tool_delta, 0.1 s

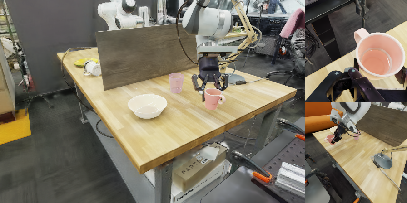R 218 342 639, -1 71 -70, -100 0 2, 56. Camera 421, -1 48 88, 100 2 0

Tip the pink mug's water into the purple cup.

R508498482482501520461
